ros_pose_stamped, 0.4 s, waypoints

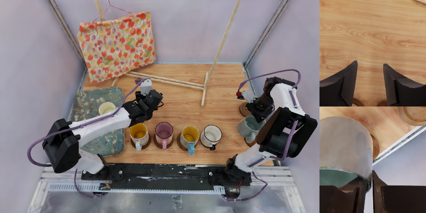R 245 -466 121, 2 -5 -100, 67 -74 5, 9. L 321 91 167, 85 5 -53, 8 -100 3, 42. Camera -117 12 856, 51 2 -86, 2 -100 -2
right_pose: {position: {x: 0.2452, y: -0.4662, z: 0.1208}, orientation: {x: 0.934, y: 0.357, z: -0.001, w: 0.025}}
right_gripper: {position: 0.0094}
left_pose: {position: {x: 0.3209, y: 0.0906, z: 0.1668}, orientation: {x: -0.872, y: -0.044, z: -0.487, w: 0.005}}
left_gripper: {position: 0.0423}

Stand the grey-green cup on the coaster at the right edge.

right_pose: {position: {x: 0.2120, y: -0.5079, z: 0.0909}, orientation: {x: 0.863, y: 0.503, z: 0.027, w: 0.046}}
right_gripper: {position: 0.0000}
left_pose: {position: {x: 0.3038, y: 0.1762, z: 0.1500}, orientation: {x: -0.817, y: -0.332, z: -0.434, w: 0.183}}
left_gripper: {position: 0.0416}
